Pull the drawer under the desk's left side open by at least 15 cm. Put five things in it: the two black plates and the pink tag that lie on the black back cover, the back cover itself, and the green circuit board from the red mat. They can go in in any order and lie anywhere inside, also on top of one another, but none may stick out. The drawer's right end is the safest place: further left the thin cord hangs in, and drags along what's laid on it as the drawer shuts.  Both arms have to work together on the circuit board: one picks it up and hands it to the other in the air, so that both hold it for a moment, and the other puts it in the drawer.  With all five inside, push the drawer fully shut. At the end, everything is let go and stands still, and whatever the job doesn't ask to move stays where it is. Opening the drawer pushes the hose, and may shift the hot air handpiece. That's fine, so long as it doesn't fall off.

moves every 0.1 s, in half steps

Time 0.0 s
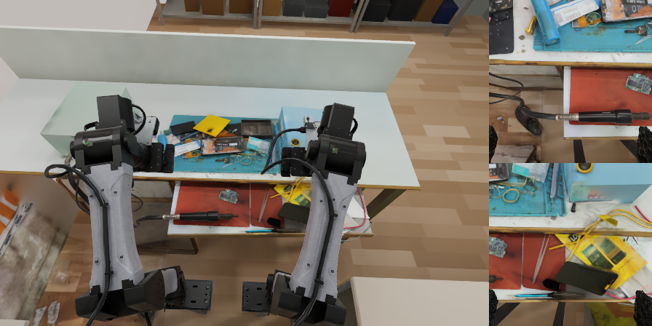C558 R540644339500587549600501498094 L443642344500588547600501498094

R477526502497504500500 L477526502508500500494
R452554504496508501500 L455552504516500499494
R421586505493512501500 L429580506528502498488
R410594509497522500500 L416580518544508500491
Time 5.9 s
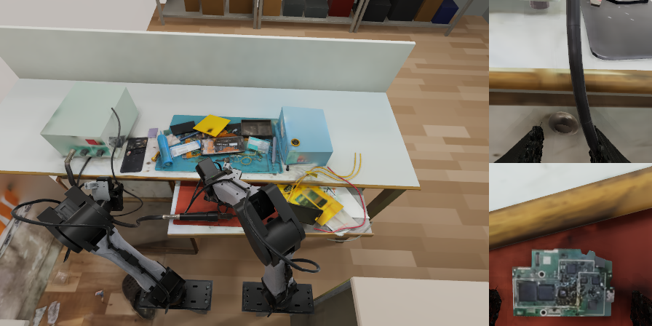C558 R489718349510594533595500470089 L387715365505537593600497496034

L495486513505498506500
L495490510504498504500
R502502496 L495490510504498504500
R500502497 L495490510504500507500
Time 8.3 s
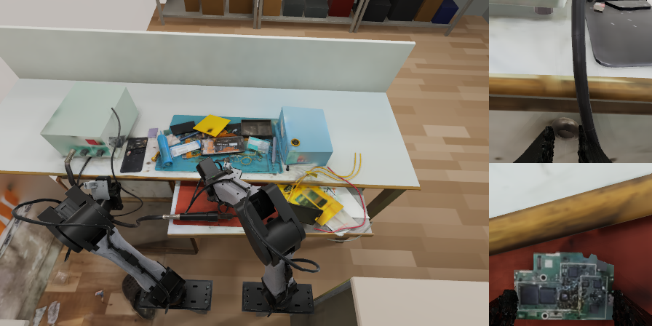C558 R489718350510594533595501470066 L387715365504536593600496498019

R499500499500500500484 L502502496499500499482
R499500499500500500484 L502502496499500499482
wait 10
L504502499
L504502499
L504502499
hold
hold
hold
hold
hold
hold
hold
hold
hold
R500484489 L501498480501502504490
R500468476 L500494465502502509490
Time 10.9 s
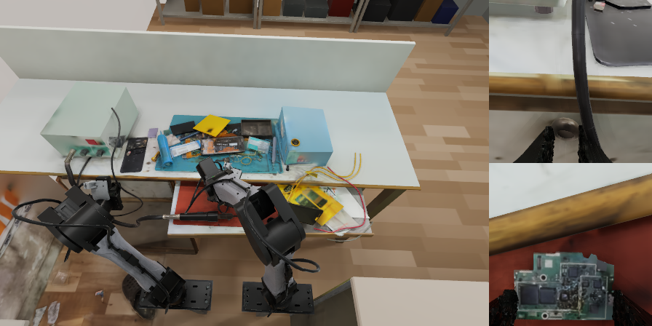C558 R489718349510594533595501470066 L387715364503537593600496498019

R500438467507490505490 L503496435504504507490
R499410457511480509490 L502496414504504507490
R486388467522468515490 L501494398504506507490
R473382479529458520490 L502494387505506506490
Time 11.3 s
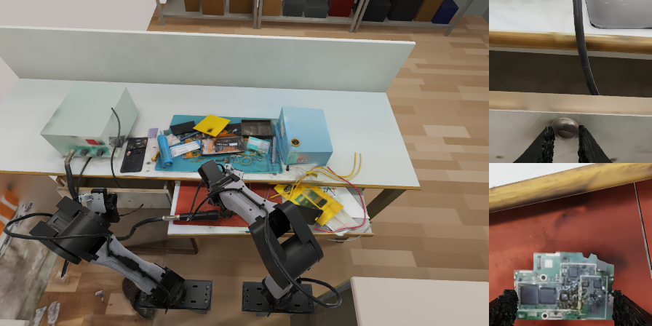C558 R490708343503592538597506477066 L386715352502537593600496499019

R462406486530450518490 L501494380505506506490
R456428491530448518490 L501494377505506506490
R449440501532448520490 L502494387505506506490
R439436513536448524490 L501494398505506506490
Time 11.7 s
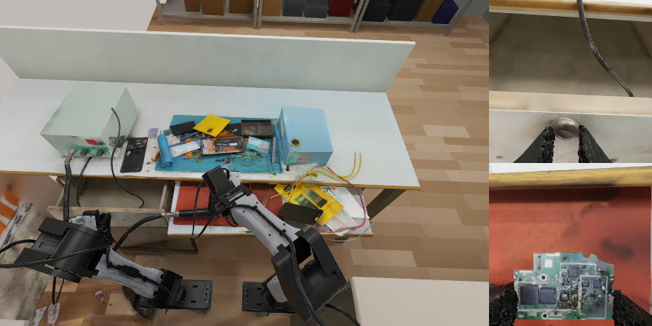C558 R487702339488589544599513500066 L386715333502537593600496499019

R433428521540446528490 L500492424505506506490
R430422524544446530490 L501492442505506506490
R437424526541454527490 L500492453504506507490
R442424526539460524490 L502492458505506506490
